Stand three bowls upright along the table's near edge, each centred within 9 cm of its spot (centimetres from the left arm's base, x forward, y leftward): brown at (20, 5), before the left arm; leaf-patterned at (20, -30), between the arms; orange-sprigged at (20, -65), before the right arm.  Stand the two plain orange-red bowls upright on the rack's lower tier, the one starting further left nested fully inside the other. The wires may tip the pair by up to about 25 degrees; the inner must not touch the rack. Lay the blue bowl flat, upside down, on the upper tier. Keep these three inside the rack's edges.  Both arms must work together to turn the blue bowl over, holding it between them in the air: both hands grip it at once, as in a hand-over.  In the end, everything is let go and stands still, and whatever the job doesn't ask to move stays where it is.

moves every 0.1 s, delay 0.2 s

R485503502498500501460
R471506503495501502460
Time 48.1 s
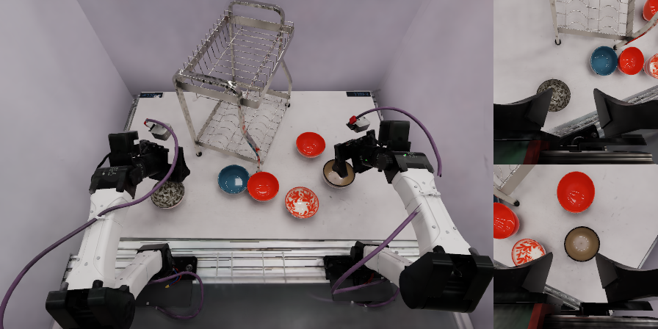C559 R575673355470572562590500544086 L439663349536568564593483466085

R464508504494501503462
R460506507494503504489
R461502510496506504493
R458498513498506504500
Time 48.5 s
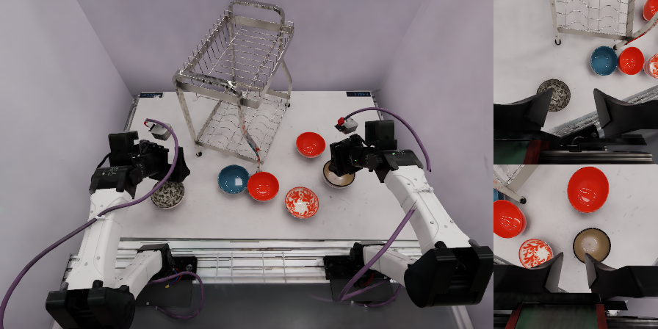C559 R566677354467577555588505546037 L439663349536568564593483466085

R455496514499506505500
R455493516500507505500
R455493516501508505500
R454495514500508505500
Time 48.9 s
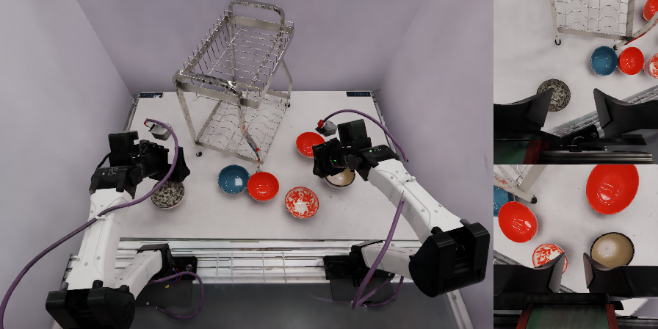C559 R552681354467581548589510545037 L439663349536568564593483466085

R454496512500508506500
R456496512500508506500
R466493512502507506500
R472493511502507505500
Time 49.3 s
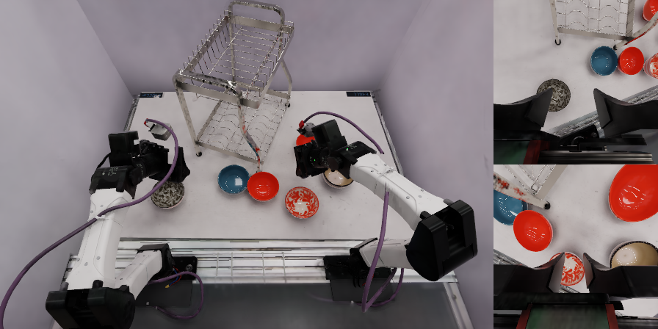C559 R539685354466583544590514542037 L439663349536568564593483466085

R476494510503506504500
R476495509503505504500
R477495508502504503500
R480494509503504503500
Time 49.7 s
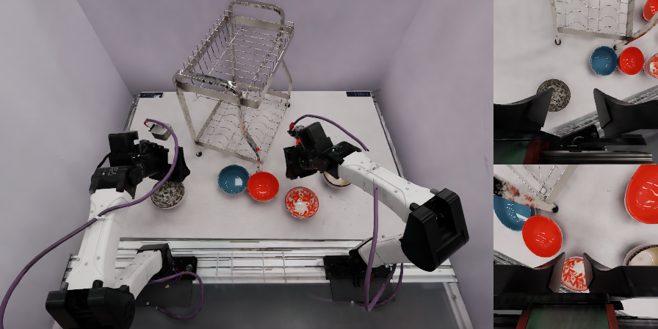C559 R532688353467584543591516539037 L439663349536568564593483466085

R483492510503503503500
R484492509503503504500
R484492509503503504500
R483492509503502504500
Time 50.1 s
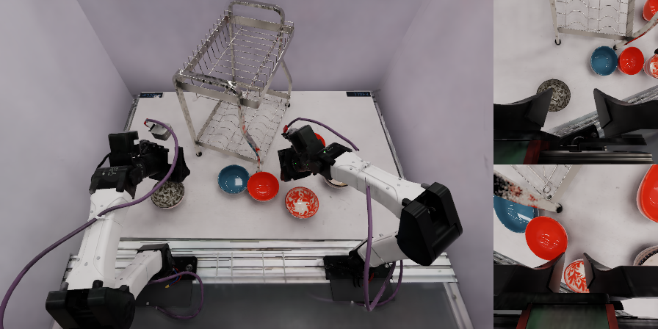C559 R529690352468585542591516537037 L439663349536568564593483466085

R483492509503502503500
R486490510504502503500
R489488511505502503500
R491487511505502503500
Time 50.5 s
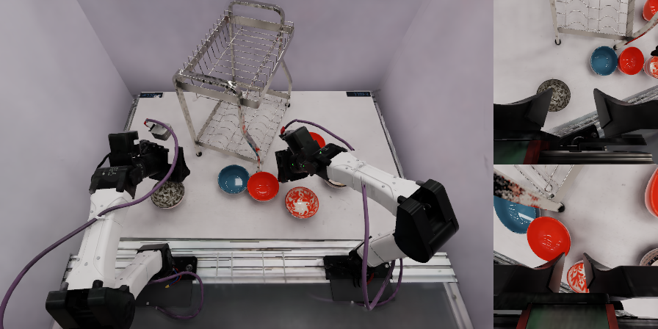C559 R527691352468586541592517536037 L439663349536568564593483466085

R491487511505502503500
R491488510505501503500
R492489509504501503500
R495494506503500502500
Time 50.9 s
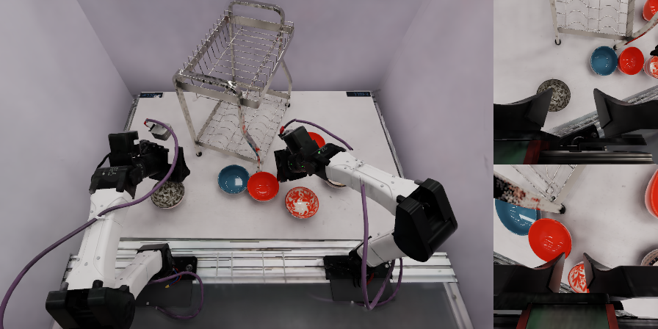C559 R526690353468585542592517535037 L439663349536568564593483466085

R498497503
hold
hold
hold
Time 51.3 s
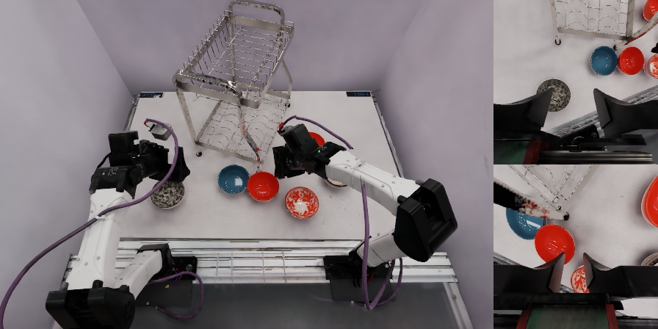C559 R525688355466582545592518535037 L439663349536568564593483466085

hold
R496515499
R492530498
R492532498
R496539494
R498536496
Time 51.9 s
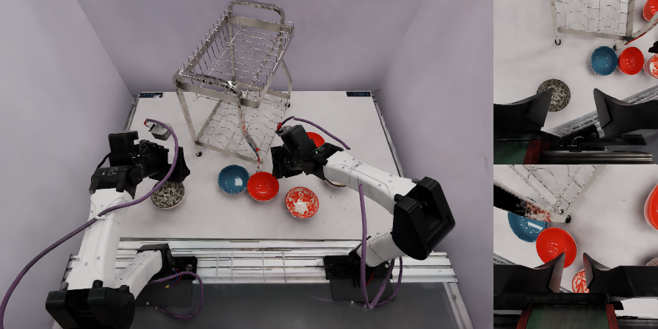C559 R522692355465582546591518537037 L439663349536568564593483466085

R499527497
R500520497
R502511497
R503508497
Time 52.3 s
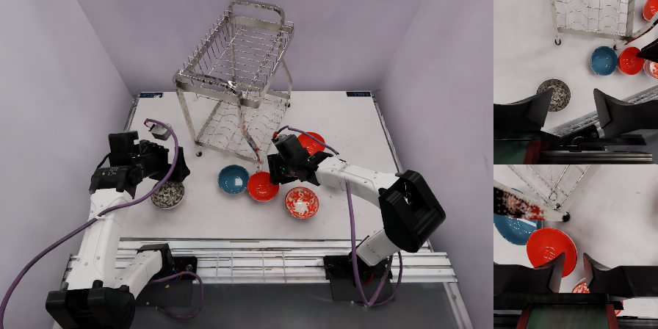C559 R520700355466582545591518536037 L439663349536568564593483466085

R505510494
R506511493497501498500
R506510493497501498464
R503506496498501499464
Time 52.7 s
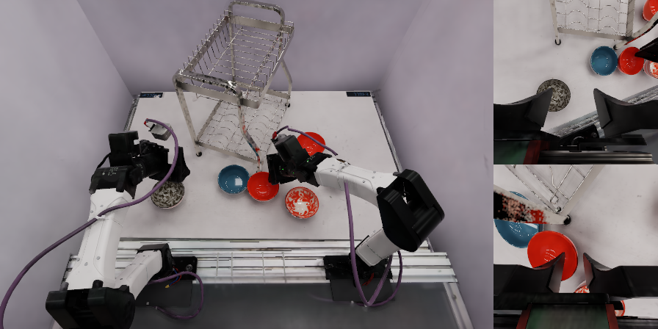C559 R520700355465582546591518536037 L439663349536568564593483466085

R502504497499500499477
R502504497
R502504497
R502504497
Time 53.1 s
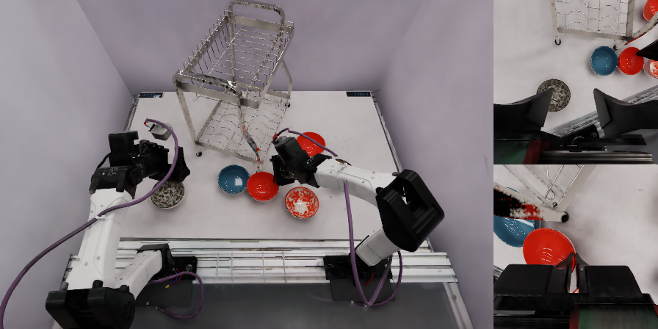C559 R521701355466582546592518535005 L439663349536568564593483466085

R507494496500500500496
R513484495502500501496
R513477495502501503496
R511470496501502504497
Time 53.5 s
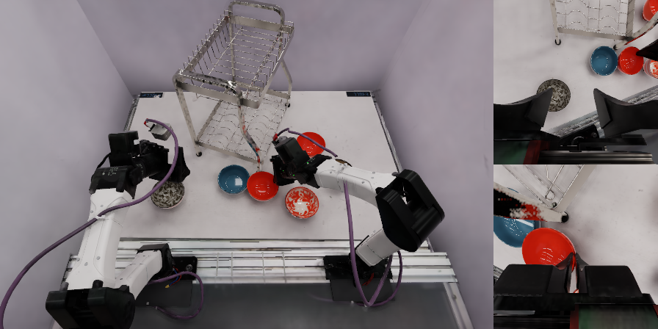C559 R521701354466582546592518535005 L439663349536568564593483466085

R507452496502505507497
R506439493502508508497
R516438500502511508497
R525441510503513507497
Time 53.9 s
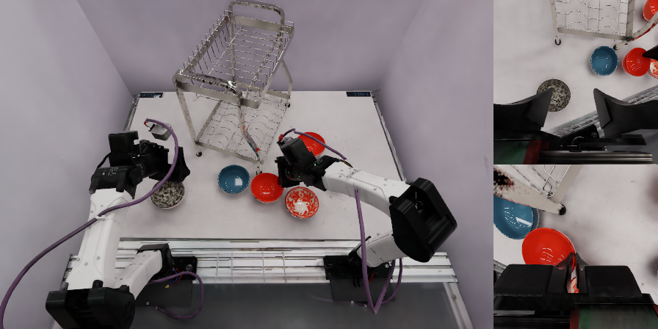C559 R525697350467582546592519533005 L439663349536568564593483466085

R534455515502513505497
R538471522499514502497
R534478529499513501497
R529478535501512501497
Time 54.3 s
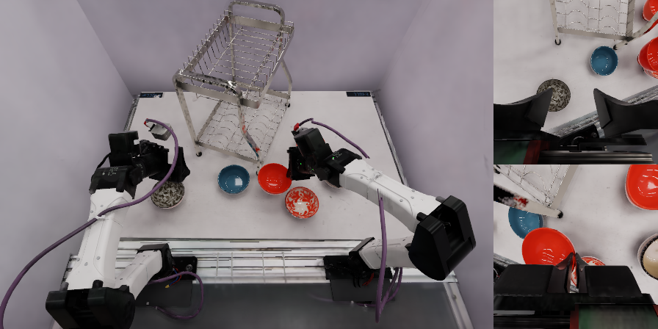C559 R535685352471581551596522520005 L439663349536568564593483466085

R526479540502511501497
R526480541502510501497
R526478542503510501497
R528477542505510501497
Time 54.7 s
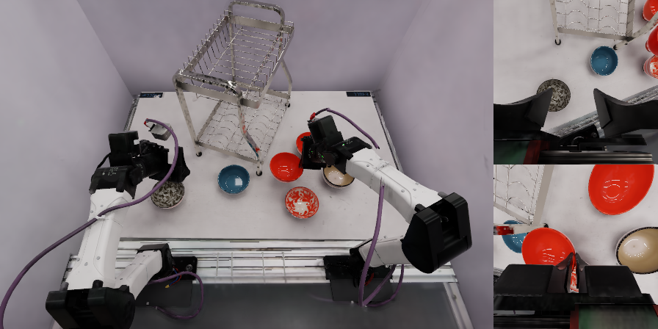C559 R544683361480583552598521505005 L439663349536568564593483466085

R530477540505510501497
R531478539505510501497
R533479541505510500497
R534481541505510500497
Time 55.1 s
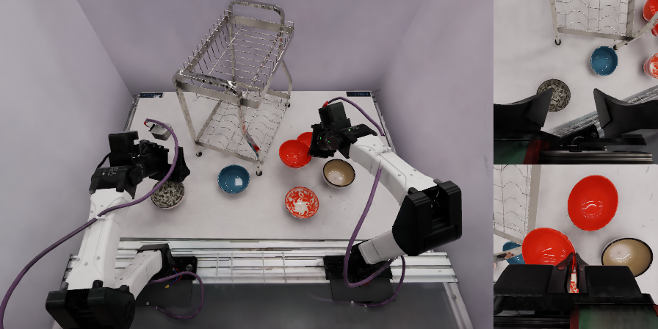C559 R554681372487583555597521492005 L439663349536568564593483466085

R534483540505510499497
R533487537504512499497
R529490534504512498497
R525491530504512499497
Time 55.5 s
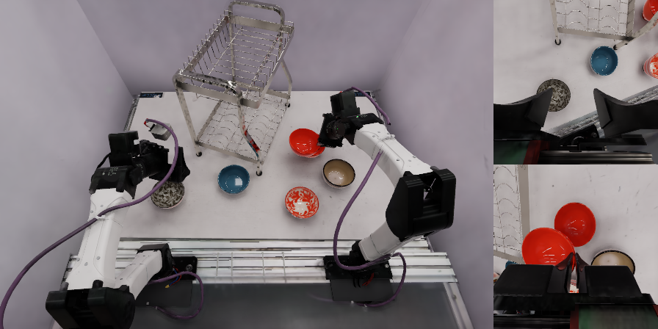C559 R562681381493582556596520482005 L439663349536568564593483466085

R522490526504512499497
R516485521505509500497
R511486516505506500497
R507489511504504501497
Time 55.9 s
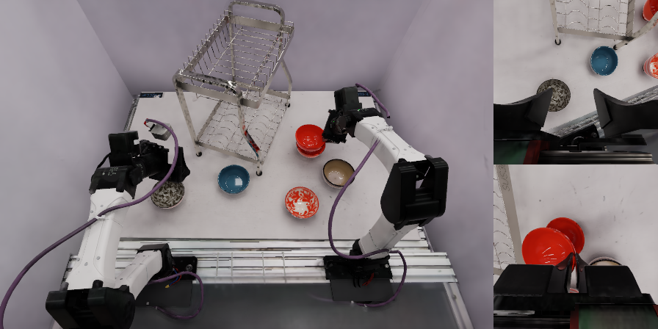C559 R569685387501584555594517471005 L439663349536568564593483466085

R506492509504503501497
R506494508503502501497
R506496507503502501497
R506499506503502501497
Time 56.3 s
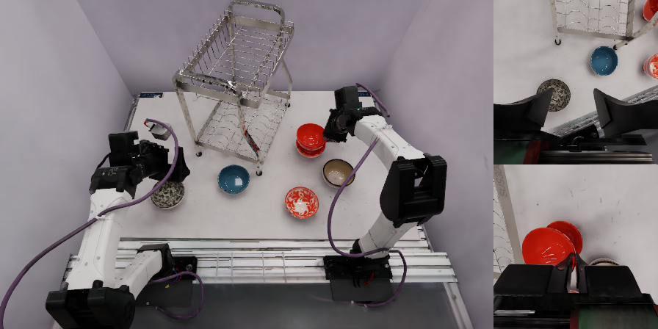C559 R570685387502584554594517470005 L439663349536568564593483466085

R506501505502502501497
R506500506502502500497
R505496508503502501497
R505494508504502501497
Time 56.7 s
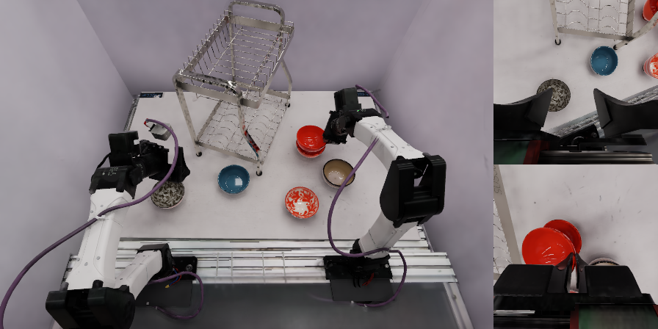C559 R570687386502585553594516470005 L439663349536568564593483466085

R505493508504502501497
R505492508504502501497
R505491509504502501497
R504491508504502501497
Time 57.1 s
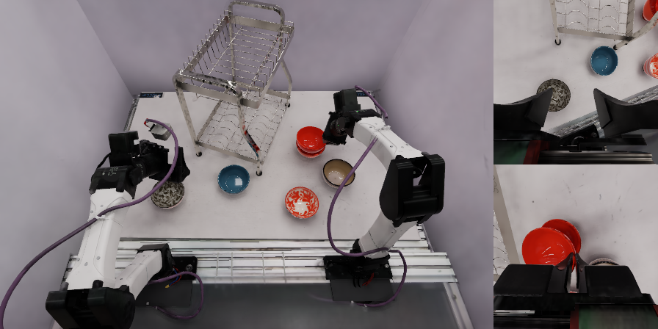C559 R570688386503585553594516469005 L439663349536568564593483466085

R503492507504501501497
R500492506503500500497
R499493504
R499494502
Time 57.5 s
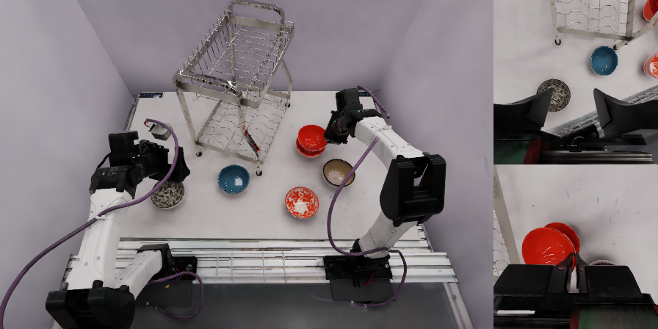C559 R571687387503584555593517468005 L439663349536568564593483466085

R499494502
R499494502
R499495502
R499496501
hold
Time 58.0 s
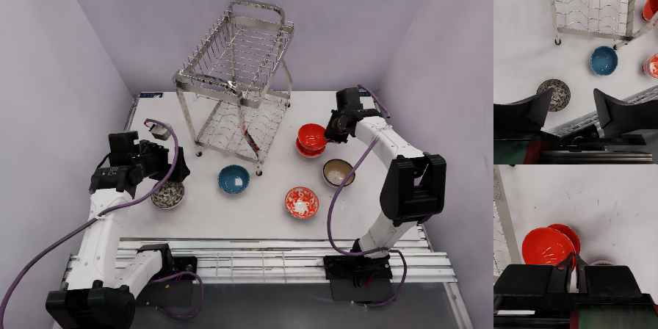C559 R571686388503583555593518468005 L439663349536568564593483466085

hold
hold
hold
R501509501 L501507495501502506460
R501519502 L502515490503504513460
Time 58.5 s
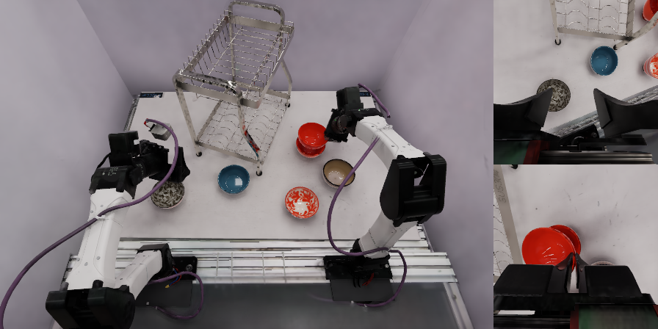C559 R571686388503583556593518468005 L439663349536568564593483466085

R501528503 L502528485503506520462
R501538501 L500533485503506525488
R501540498 L494536489504505528493
R501537497497500500497 L491537492504505530500
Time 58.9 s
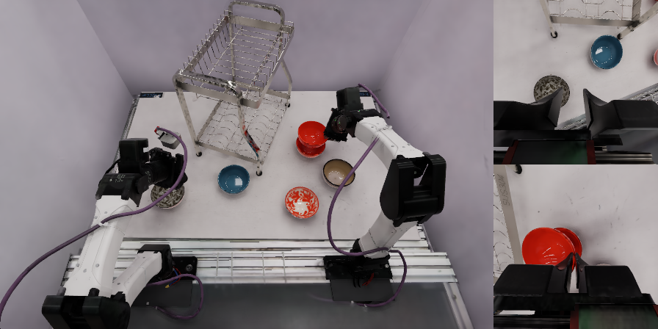C559 R571687390503581558593519469005 L442670344533573561592492461040

R501528498 L488538492503504530500
R501521497 L487536493503504529500
R501518497 L487523499504502522500
R501520495496500500497 L488509504505499514500
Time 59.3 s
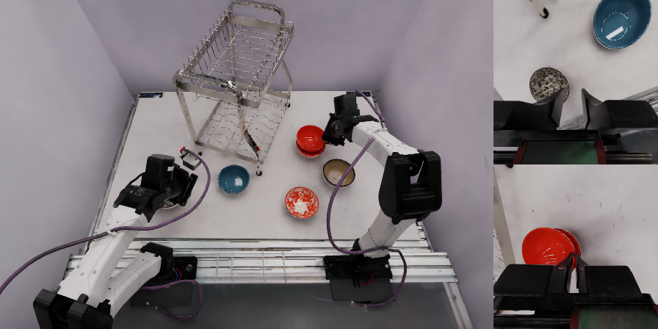C559 R571692390503581559593519469005 L443686337517581555584517449036

R501521493495500500497 L490497509506497508500
R501521493495500500497 L493495509506497504500
R501519493495500500497 L495496507504498503500
R501513495497500500497 L496497506504499502500
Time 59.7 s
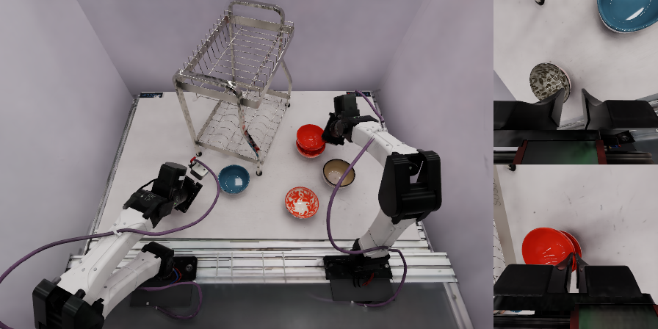C559 R571694390503581558593519469005 L441689336509582557582527449036

R500505498 L497497505503499502500
R500502499500500500519 L498498504503499501500
R500502498499500500519 L498498503
R500502498499500500516 L499499502
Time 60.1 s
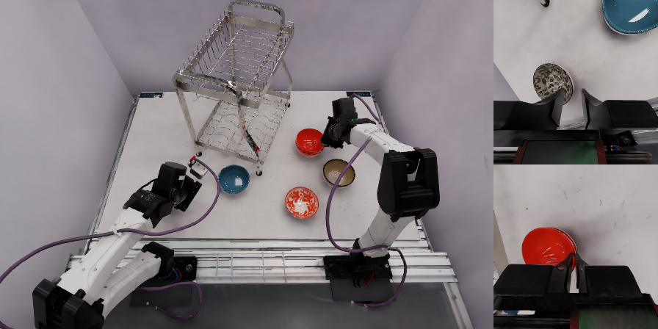C559 R571697390503582557593518468006 L441688337507581558582529450036

R500502498
R501487501501500500500
R502472504503500500500
R502465505504500500500
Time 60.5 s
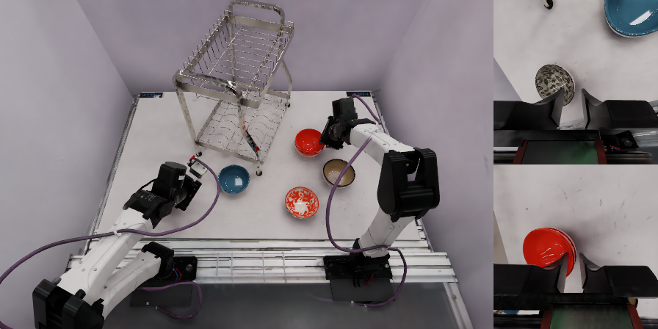C559 R571697390503582557593518468022 L440688338507580560582530451036

R497457500504500497500
R492452492503501493500
R482457480500501491500
R473463472499501489500
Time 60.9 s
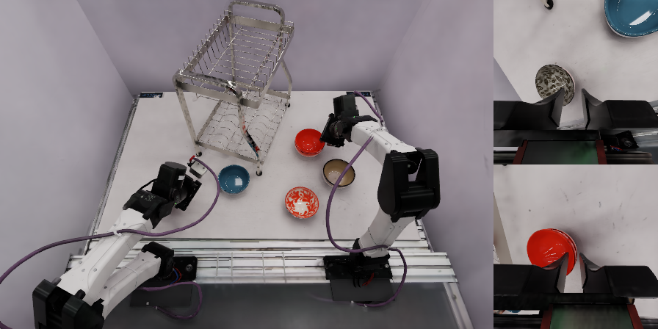C559 R572692390505582556593517468022 L440688338507580560582530451036

R469472467497502489500
R471480464496504489500
R474482465496505489500
R476483466498506489500
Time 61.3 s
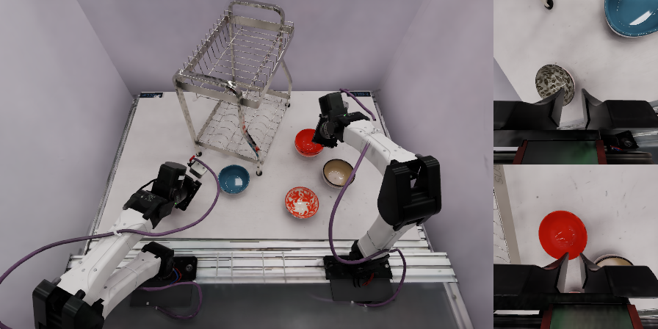C559 R560687381510584553595507471022 L440688338507580560582530451036

R476484466498506489514
R477486465499506489514
R478488465499506489510
R479491465499505489500
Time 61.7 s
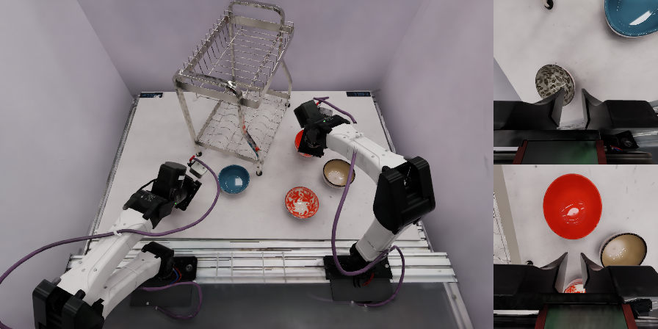C559 R551687372517586549596497471031 L440688338507580560582530451036

R480494464499505488500
R481496465498505488500
R482498464498505487500
R483497463499504487500
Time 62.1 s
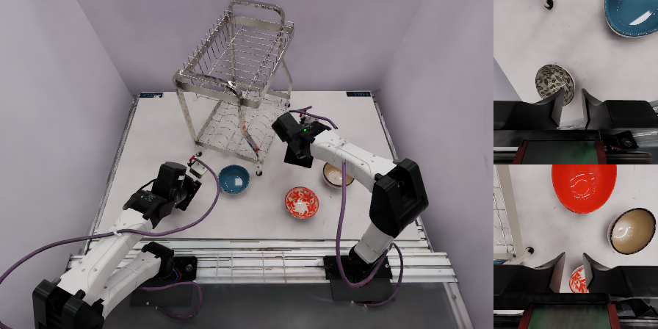C559 R540687360525585546595488471036 L440688338507580560582530451036

R485496464500504488500
R492493473501504490500
R498493478502504490500
R502493482502503490500
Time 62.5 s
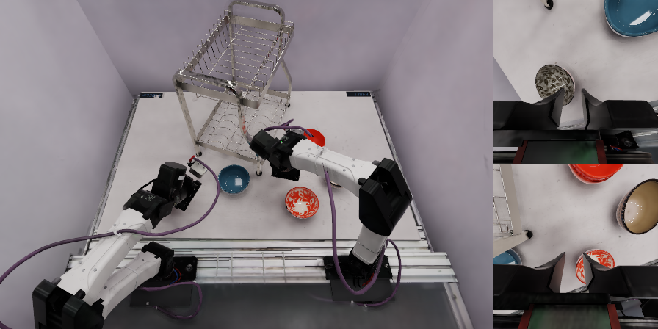C559 R531690350531585544594481472036 L440688338507580560582530451036

R502494482502502490500
R500494483502501490500
R501493486502501491500
R503492490502501492500
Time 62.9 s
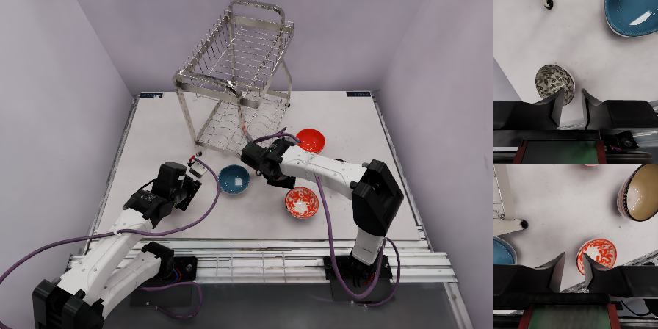C559 R529691344535583543592476471036 L440688338507580560582530451036

R504491491502501493500
R504491492502501493500
R503491492502500493500
R503491492502500492500
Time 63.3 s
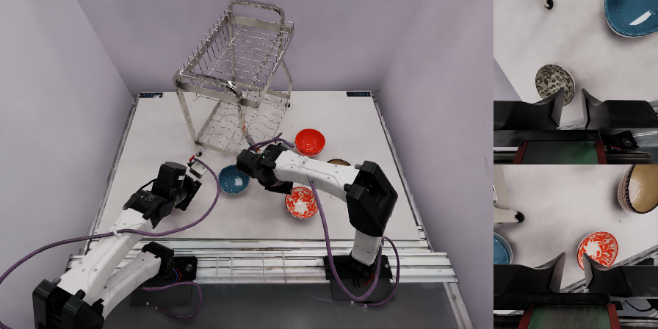C559 R528692341538583542592473470036 L440688338507580560582530451036

R504490494502500493500
R505489497502500494500
R507489499502500494500
R507489500502500494500
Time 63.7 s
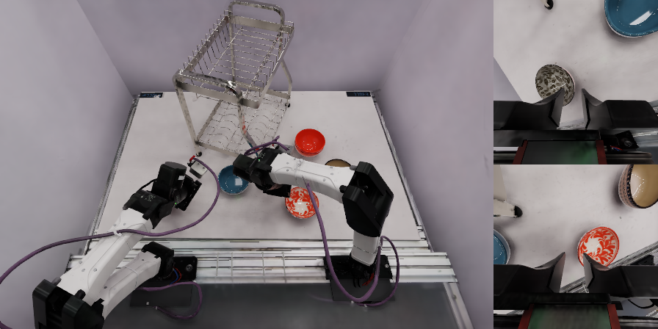C559 R527692339539582541591472470036 L440688338507580560582530451036

R506489500503499494500
R506489500503499495500
R506490500502499495500
R506493499501499496500
